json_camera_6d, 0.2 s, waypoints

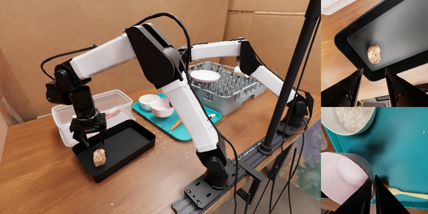R 57 -12 824, -16 87 47, 87 -11 49, 4. L -220 119 565, 5 87 48, 96 -17 21, 49. Camera 475, -1 -87 -50
{"right": {"position": [0.057, -0.012, 0.824], "rotation": [-0.474, -0.488, 0.732, 0.865, -0.105, 0.490], "gripper": 0.004}, "left": {"position": [-0.220, 0.119, 0.565], "rotation": [-0.268, -0.454, 0.850, 0.962, -0.169, 0.214], "gripper": 0.049}}

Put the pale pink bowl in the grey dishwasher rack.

{"right": {"position": [0.051, -0.042, 0.809], "rotation": [-0.470, -0.527, 0.708, 0.855, -0.070, 0.514], "gripper": 0.000}, "left": {"position": [-0.227, 0.100, 0.556], "rotation": [-0.270, -0.475, 0.838, 0.963, -0.143, 0.229], "gripper": 0.050}}
